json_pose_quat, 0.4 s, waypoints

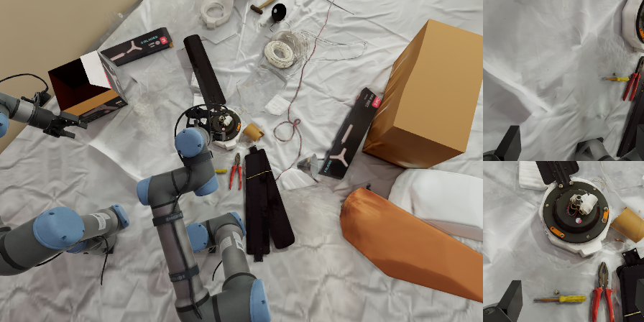R 375 -314 410, 45 -2 -89, -2 -100 2, 88. L 408 196 377, -3 -55 -83, 20 -82 54, 88. Camera -15 -449 1318, 30 0 -95, -1 -100 0
{"right": {"position": [0.375, -0.314, 0.410], "rotation": [0.010, 0.972, -0.009, 0.234], "gripper": 0.088}, "left": {"position": [0.408, 0.196, 0.377], "rotation": [0.287, 0.953, 0.091, -0.041], "gripper": 0.088}}

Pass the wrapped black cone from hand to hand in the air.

{"left": {"position": [0.425, 0.104, 0.367], "rotation": [0.378, 0.832, 0.198, -0.355]}}
